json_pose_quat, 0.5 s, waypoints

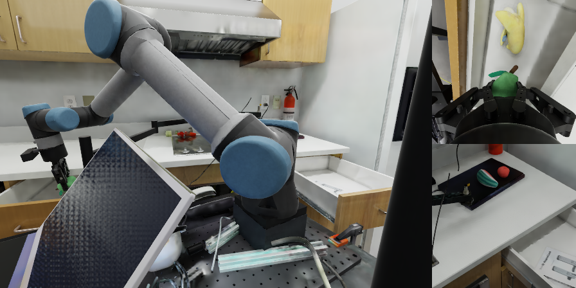R 521 533 166, 1 -15 -99, 100 3 0, 47. Camera -387 362 503, 86 -45 -24, -46 -89 0
{"arm": {"position": [0.521, 0.533, 0.166], "rotation": [0.056, 0.695, 0.715, -0.054], "gripper": 0.047}}

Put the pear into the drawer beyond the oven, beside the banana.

{"arm": {"position": [0.520, 0.532, 0.080], "rotation": [0.056, 0.695, 0.715, -0.056], "gripper": 0.009}}
